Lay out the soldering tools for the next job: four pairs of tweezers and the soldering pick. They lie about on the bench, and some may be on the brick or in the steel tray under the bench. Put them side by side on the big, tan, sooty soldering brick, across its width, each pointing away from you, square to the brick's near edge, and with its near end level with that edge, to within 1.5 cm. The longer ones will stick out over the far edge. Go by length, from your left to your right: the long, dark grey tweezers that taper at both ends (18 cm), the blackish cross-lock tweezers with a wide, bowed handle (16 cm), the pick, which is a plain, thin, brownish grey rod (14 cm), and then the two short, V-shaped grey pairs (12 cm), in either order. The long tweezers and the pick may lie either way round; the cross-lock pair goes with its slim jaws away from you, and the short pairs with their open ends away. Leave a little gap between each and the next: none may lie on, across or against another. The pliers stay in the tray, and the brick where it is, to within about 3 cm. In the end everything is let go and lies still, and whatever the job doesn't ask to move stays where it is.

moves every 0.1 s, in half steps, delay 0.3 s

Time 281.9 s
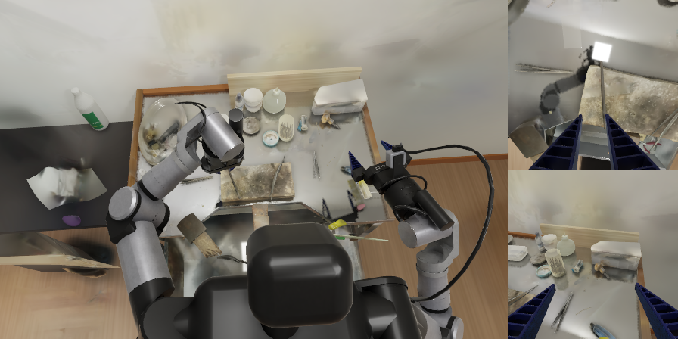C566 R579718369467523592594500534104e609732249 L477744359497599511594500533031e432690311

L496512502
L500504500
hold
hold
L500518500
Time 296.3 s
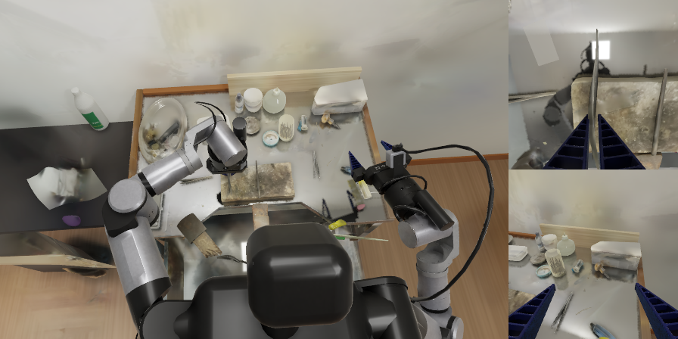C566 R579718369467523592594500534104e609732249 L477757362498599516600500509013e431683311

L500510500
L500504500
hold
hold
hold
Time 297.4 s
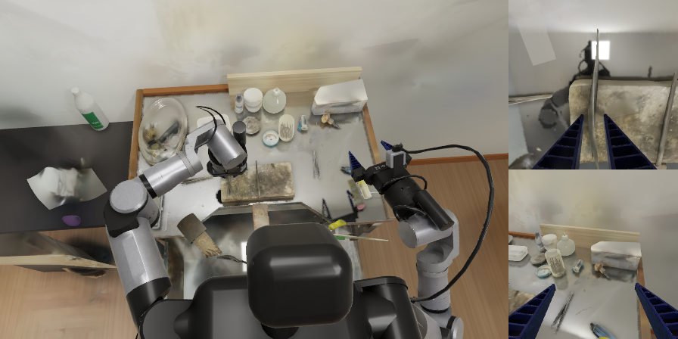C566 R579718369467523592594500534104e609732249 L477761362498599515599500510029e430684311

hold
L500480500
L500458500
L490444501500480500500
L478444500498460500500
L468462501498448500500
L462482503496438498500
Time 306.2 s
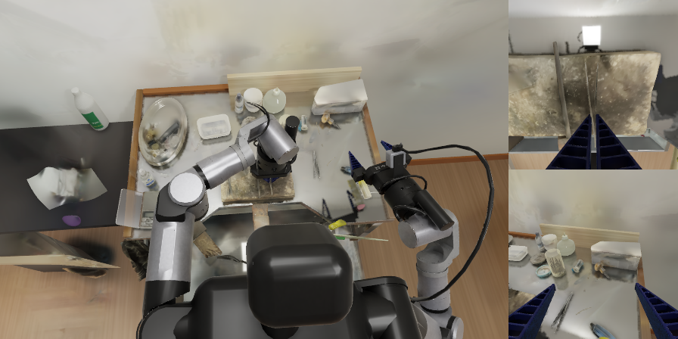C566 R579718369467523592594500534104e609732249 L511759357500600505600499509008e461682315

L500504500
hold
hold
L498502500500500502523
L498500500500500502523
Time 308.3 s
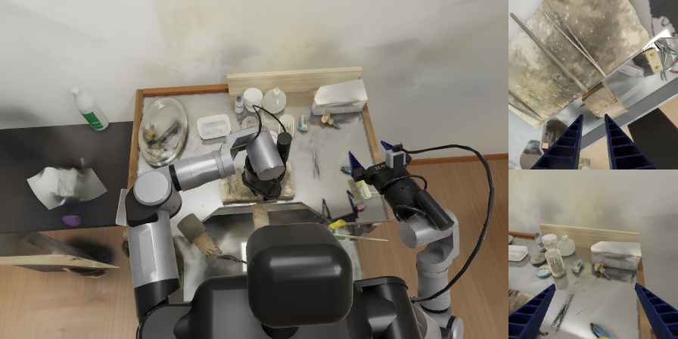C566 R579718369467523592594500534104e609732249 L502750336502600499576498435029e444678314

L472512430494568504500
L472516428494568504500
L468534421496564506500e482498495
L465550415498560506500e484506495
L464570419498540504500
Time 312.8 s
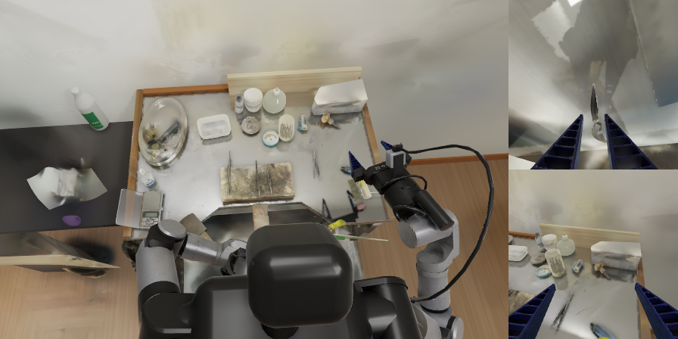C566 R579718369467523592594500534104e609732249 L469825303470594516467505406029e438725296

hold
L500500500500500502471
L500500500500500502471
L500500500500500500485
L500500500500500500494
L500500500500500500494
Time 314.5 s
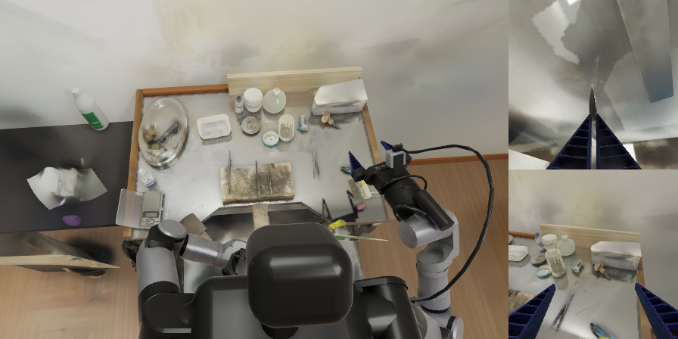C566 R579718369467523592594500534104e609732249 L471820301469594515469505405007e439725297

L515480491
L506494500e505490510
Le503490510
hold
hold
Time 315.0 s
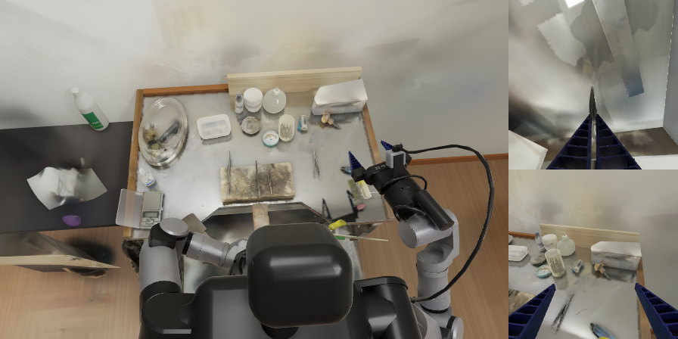C566 R579718369467523592594500534104e609732249 L476813297470595512475505403007e441725298

hold
L505482488500490496494
L510464477498480494494
L520440470497466488494
L527422468499454486494e490466521
L534404481499446482494e487454531
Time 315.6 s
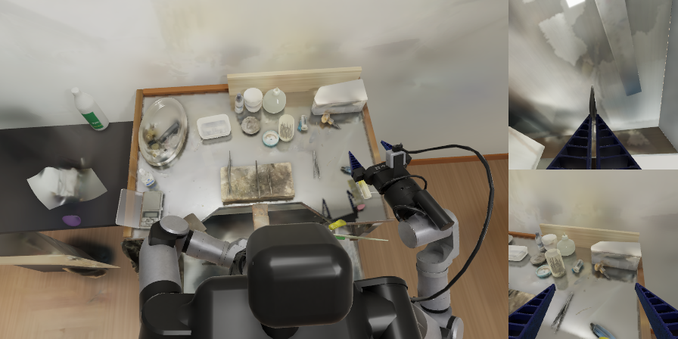C566 R579718369467523592594500534104e609732249 L477810296470595511480505402007e441723299

L536392499502442480494
L535388517502440480494
L536390527504442480494e476444524
L528398552505446482494e480428530
L523406570507454487494
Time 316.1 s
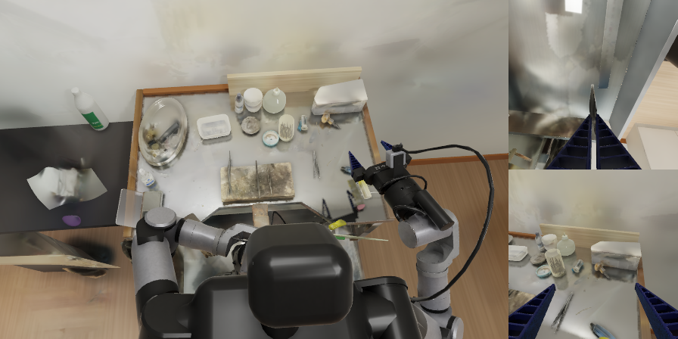C566 R579718369467523592594500534104e609732249 L485784290484599496534502406007e436714303

L515416585507460493494
L511422591504464494494e492424521
L508424595504464494494e492416519
L508422597506464494494
L508430599506462496494
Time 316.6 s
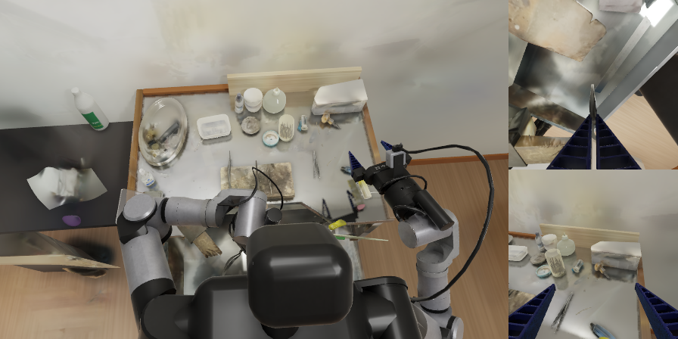C566 R579718369467523592594500534104e609732249 L490761307496600495570500429007e433699309

L506436601506462496494
L500454606504460496494e517440509
L495468612502458498494e523440510
L487482617504458502494
L489490613502460500494
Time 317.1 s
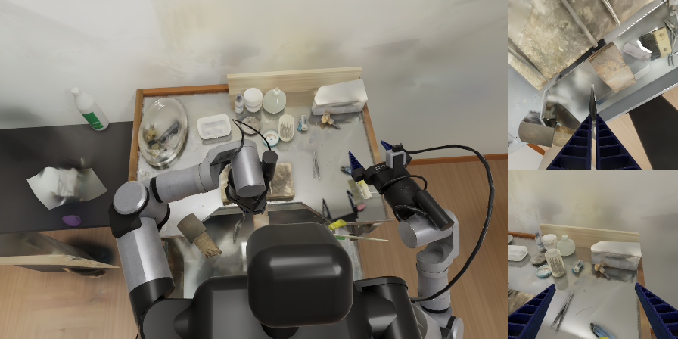C566 R579718369467523592594500534104e609732249 L492744333501600499590499456007e436685312

L488498601502464500494
L489500591502466500494
L490510569502474500494e554484504
L492520556502480500494e548490502
L491526531502488502494
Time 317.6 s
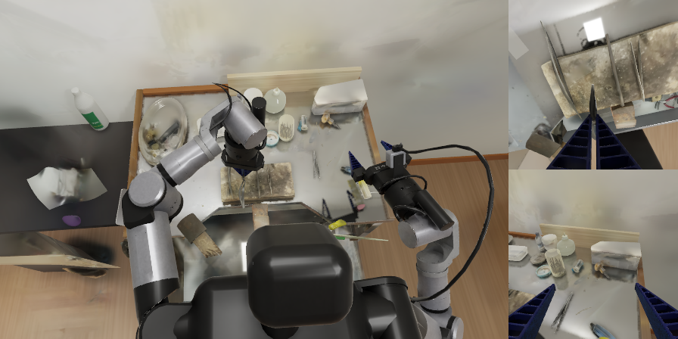C566 R579718369467523592594500534104e609732249 L489742360500600501599500488007e446678315

L497526510
L498516502
L498506502
hold
hold
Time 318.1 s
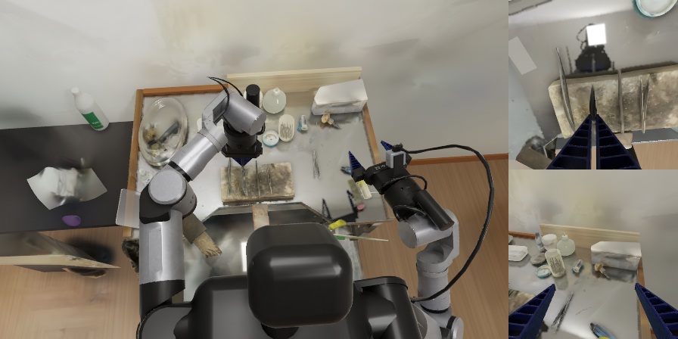C566 R579718369467523592594500534104e609732249 L488747367500600502600500498007e453678315

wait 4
L500510500500500500506
L500520500
L500524500
L500522502
L500524506
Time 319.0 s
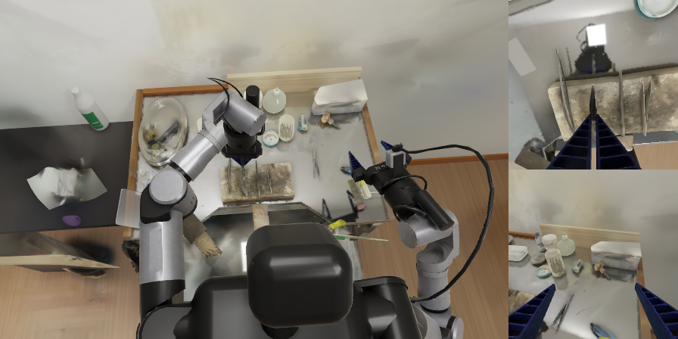C566 R579718369467523592594500534104e609732249 L488749368500600502600500498007e454679315

L499528508
L498528506
L498526506
L498522504
L498520502
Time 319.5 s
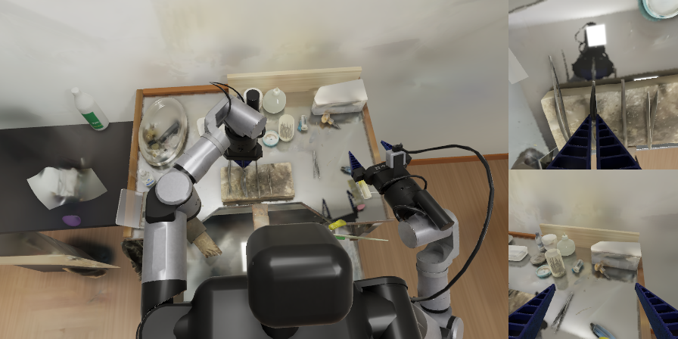C566 R579718369467523592594500534104e609732249 L489755369500600502600500497007e456682315

L498516502
L498512500
L498506500
L498504500
hold
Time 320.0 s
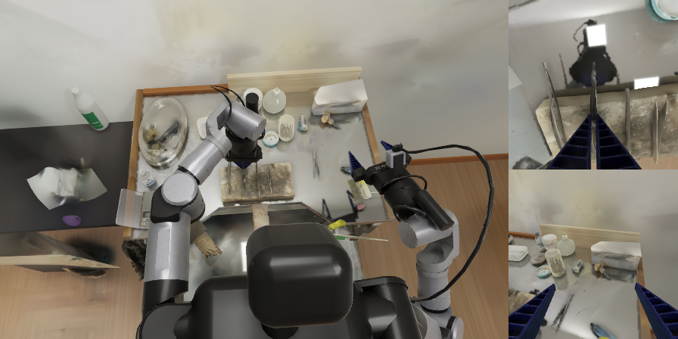C566 R579718369467523592594500534104e609732249 L488760370500600502600500498007e458684315

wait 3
L500502500500500500523
L500500500500500500523
L500500500500500500514
hold
hold
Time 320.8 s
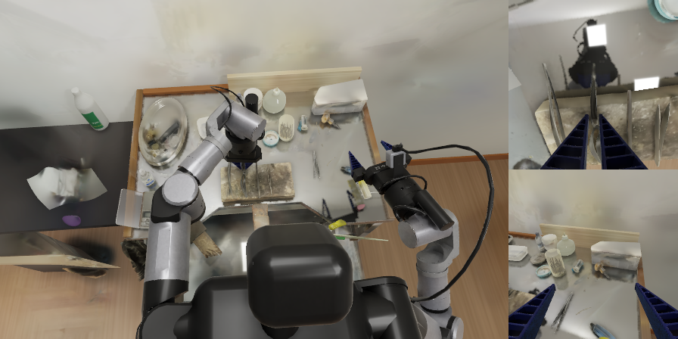C566 R579718369467523592594500534104e609732249 L488760370500600502600500498027e458684315

hold
R492508503490502497460 L500480500
R486518505481504492460 L500460500
R471520510473506490460 L492434495
R465528511465508487460 L481420488
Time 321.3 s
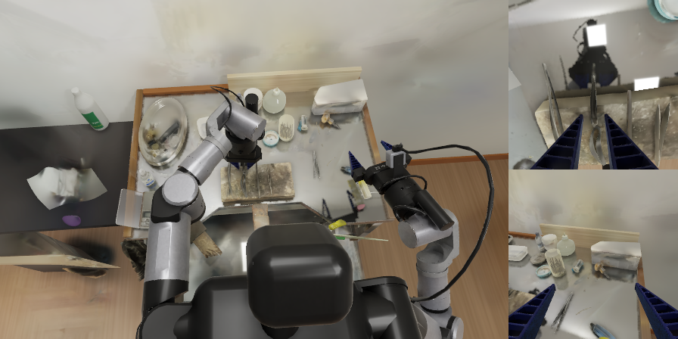C566 R579719369469527591595500532089e610731254 L488759370499600502600501498029e456683315

R455534514455508484473 L446430474500498498500
R453542516447512484489 L419446459
R450540518445512484500 L400464450500498500500
R450542518445512486500 L402470444
R450544520443512489500e444416624 L398472444500498500500
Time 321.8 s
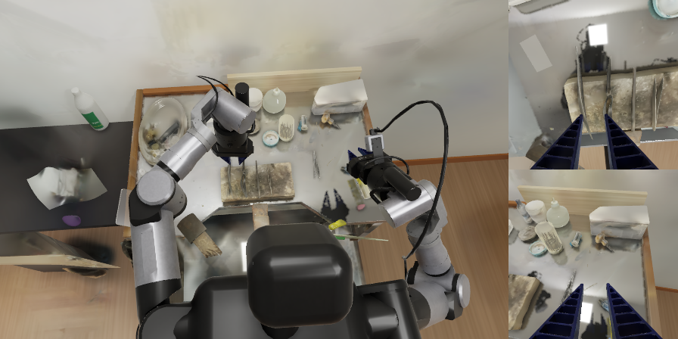C566 R571729371482563576597501522030e612721279 L476743365500600502600500500029e441676313

R450546518442512491500e433416607 L400472446500496500500e404466442
R467542517447514490500 L400472446e415464437
R461542513448514494500 L396472448500496502500
R467544511456512497500 L404474450
R473546512462512497500 L409474453500496500500
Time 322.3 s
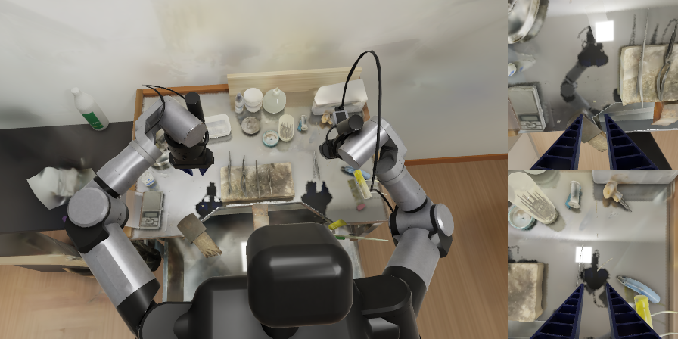C566 R558741375496593535599500511030e597703310 L448735351500600502600500503029e414670300

R482548505472508498500e440466527 L423478460
R490546503484506499500e463474515 L431480464
R504536504492504497500 L444484469498498498500
R500528500 L454486474
R500514500 L465490481
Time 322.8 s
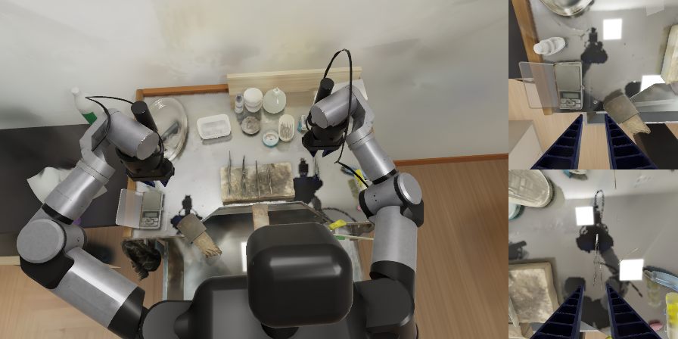C566 R551753377499600506600500503030e580694321 L425729340499600502600501506029e400665285

R500506498 L473490486500498500500e492482475
Re508488501 L489494493e497484486
Re508488501 L498498500
R506498502
R502500502
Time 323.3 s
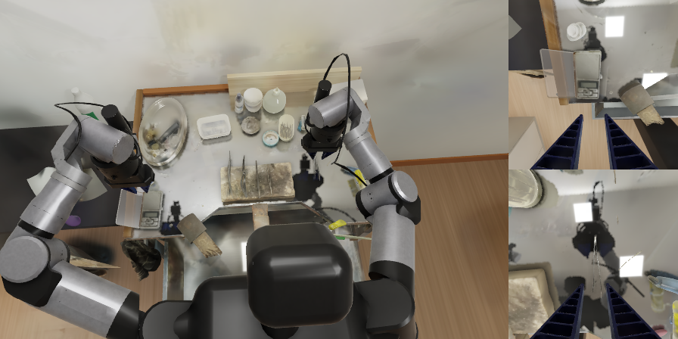C566 R551757377499600504600501503030e578693321 L416727335499600501600500508029e396662278

hold
hold
hold
hold
hold
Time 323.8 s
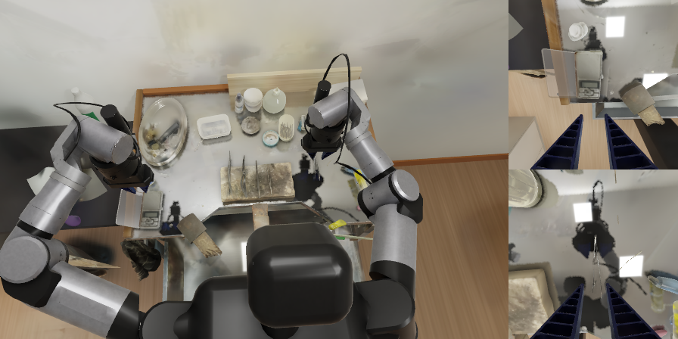C566 R551757377500600505600500503030e579692321 L417727336500600501600500508029e396661277

hold
R500516502
R502530502
R502538498500498500500
R502536500
R500530500
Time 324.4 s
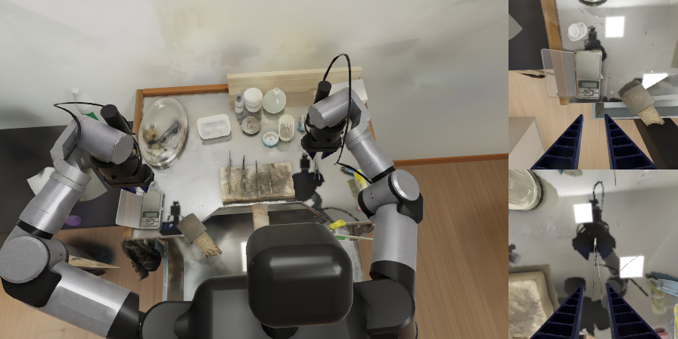C566 R551760378499600505600500503030e579693321 L417727336500600501600500507029e396661277

R500526498e500498500
R502520498e502494502
R506512502
R502506500
hold
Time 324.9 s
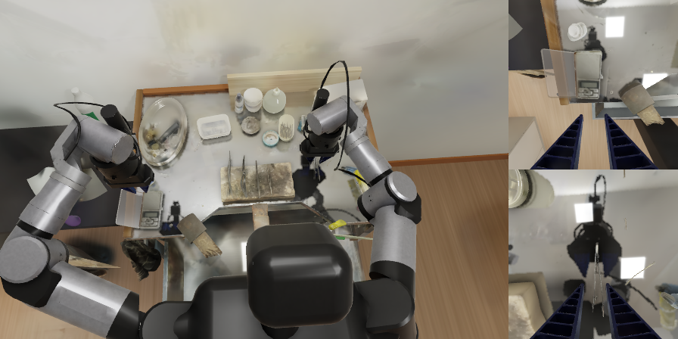C566 R551766378499600505600501503030e579695321 L417727336500600501600500507029e396661277

hold
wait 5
R500500500500498500470
R500500500500498500470
R500500500500500500485
R500500500500500500490
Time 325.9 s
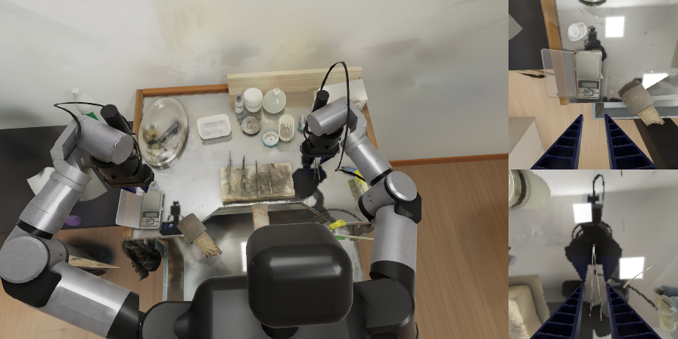C566 R552767378499600505600500504015e579695321 L417727336500600501600500507029e396661277

R500500500500500500490
R500500500500500500490
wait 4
R500484500
R500468500
R498438504
R496418504
R486420499502528500490
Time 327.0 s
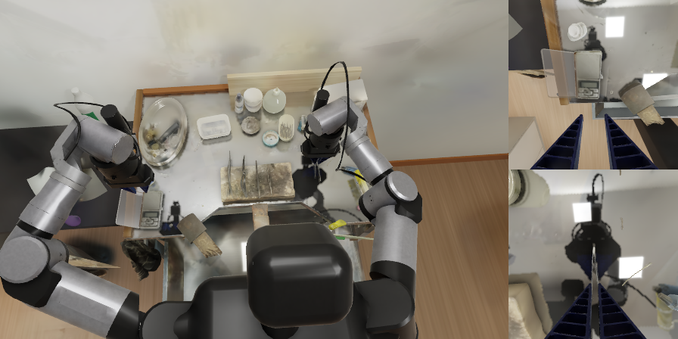C566 R552765378500600505600500504010e579693321 L417727336500600501600500507029e396661277

R477434490500554500490
R471464488500560500490e502472502
R471486488502564500490e506482500
R479498486502564498490
R475500484500564500490
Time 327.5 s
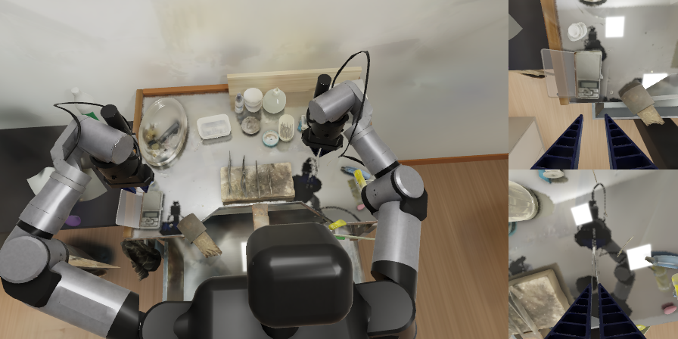C566 R548749376501600504595501470010e579687322 L417727336500600501600500507029e396661277

R475500482500564500490
R473500484500564500490
R471500484500564502490e504488500
R471500484500564502490e506484500
R479498486502564498490
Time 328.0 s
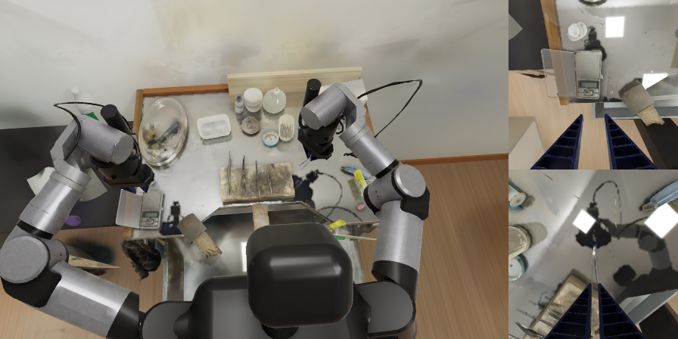C566 R543748372505600503558500419010e580686322 L417727336500600501600500507029e396661277

R475500484500564500490
R475500484500564500490
R473500484500566500490
R471500484500564500490e498484502
R473502484500564500490e500480502
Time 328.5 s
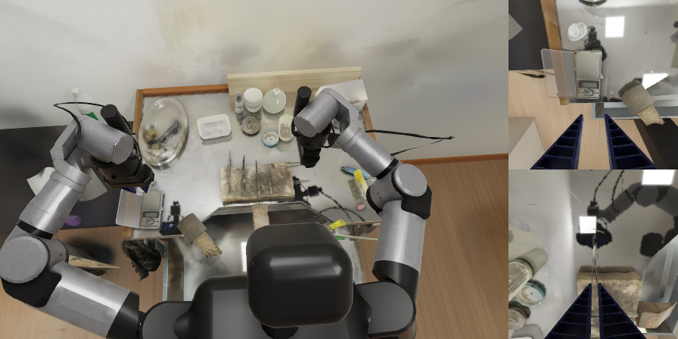C566 R537749368505600500504500400010e581685322 L417727336500600501600500507029e396661277

R477498486502564498490
R473498484500564500490
R471498484500564500490
R473498484500564500490
R473500484500562500490e494484502
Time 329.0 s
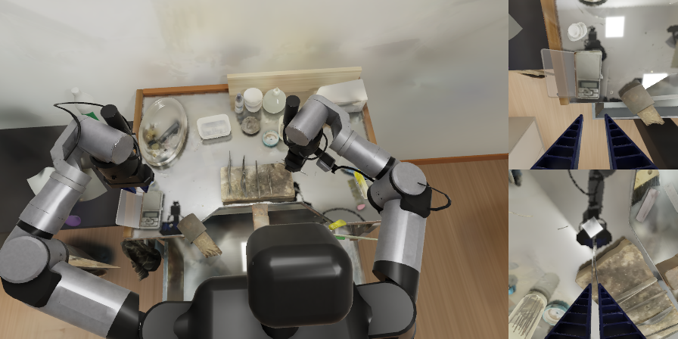C566 R529749363504600496438500422010e580683322 L417727336500600501600500507029e396661277

R473500486500560500490e492480503
R481500490502550498490
R481504488502544500490
R483514491500536500490
R485522491500530500490
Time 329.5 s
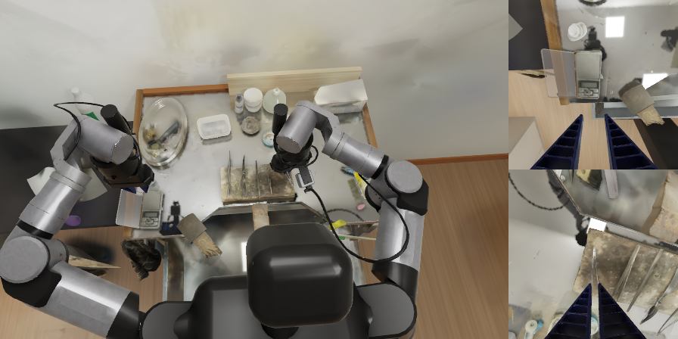C566 R523750359502600495405500469010e577682323 L417727336500600501600500507029e396661277

R492526495500518500490
R496528498e500500500
R498518498e500494500
hold
R500496502
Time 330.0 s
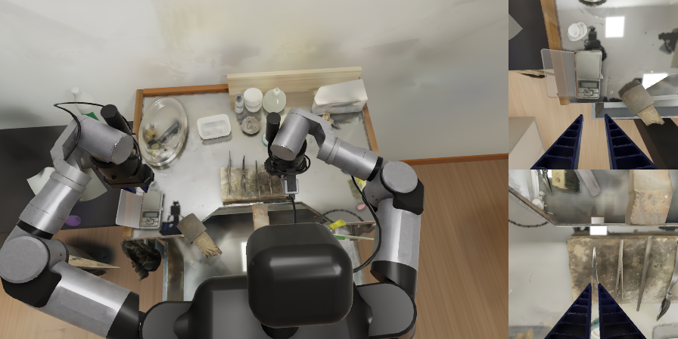C566 R520755357500600494400500491010e576684323 L417727336500600501600500507029e396661277

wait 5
R500508500
R500518500
R502522498
R502520496
R500514498
